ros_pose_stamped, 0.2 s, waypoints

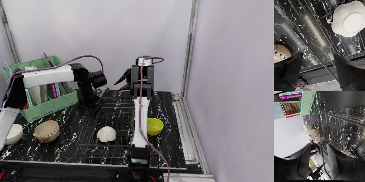R 459 -174 208, 25 81 -53, -8 -53 -84, 38. L 248 -44 148, 27 -3 -96, -47 -87 -10, 69. Camera -547 -319 732, 87 4 -48, 4 -100 0
right_pose: {position: {x: 0.4590, y: -0.1736, z: 0.2078}, orientation: {x: -0.870, y: 0.099, z: -0.092, w: 0.474}}
right_gripper: {position: 0.0379}
left_pose: {position: {x: 0.2481, y: -0.0445, z: 0.1477}, orientation: {x: -0.959, y: 0.250, z: -0.134, w: 0.018}}
left_gripper: {position: 0.0693}

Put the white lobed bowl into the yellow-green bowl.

right_pose: {position: {x: 0.4529, y: -0.1670, z: 0.2461}, orientation: {x: -0.854, y: 0.056, z: -0.130, w: 0.501}}
right_gripper: {position: 0.0390}
left_pose: {position: {x: 0.2458, y: -0.0818, z: 0.1301}, orientation: {x: -0.949, y: 0.286, z: -0.133, w: -0.011}}
left_gripper: {position: 0.0691}
